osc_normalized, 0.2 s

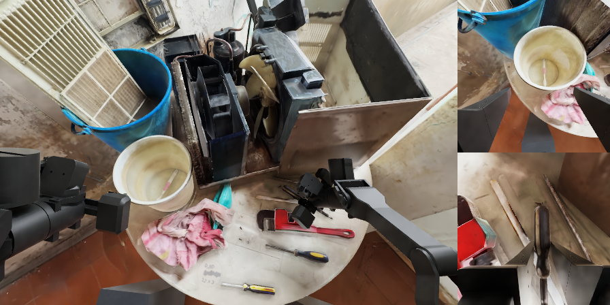R 382 -182 17, 24 43 -87, 86 -52 -2, 17. L 264 287 294, 55 -5 -84, -9 -100 0, 85. Camera 158 24 728, 45 4 -89, 9 -100 0

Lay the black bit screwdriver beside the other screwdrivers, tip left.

[-0.012, 0.000, 0.041, 0.000, 0.000, 0.000, 1.00, 0.000, 0.000, 0.000, 0.000, 0.000, 0.000, -1.00]
